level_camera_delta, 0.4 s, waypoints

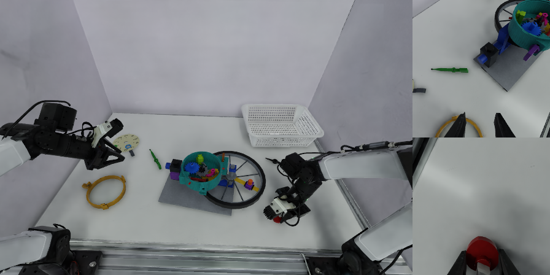R 269 650 335, -31 94 -14, -46 -2 89, 34. L -264 455 427, 60 67 43, 57 1 -82, 25. Camera 666, 2 66 75, 100 -2 0

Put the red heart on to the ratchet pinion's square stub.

R499444501500500500466 L500500500500500500499
